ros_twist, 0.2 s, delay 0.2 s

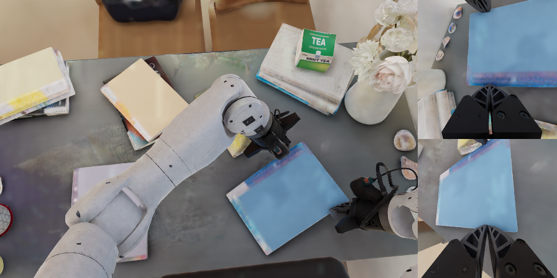R 178 -280 60, 21 38 -90, 43 -86 -27, 0. L 344 -189 63, -15 -53 -83, -43 80 -43, 0. Camera 96 25 881, 34 -3 -94, -9 -100 0

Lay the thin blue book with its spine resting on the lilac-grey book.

right_twist: {linear: {x: 0.006, y: 0.019, z: 0.002}, angular: {x: -0.02, y: 0.00, z: 0.05}}
right_gripper: {position: 0.000}
left_twist: {linear: {x: -0.011, y: 0.026, z: 0.007}, angular: {x: 0.00, y: -0.03, z: 0.07}}
left_gripper: {position: 0.000}
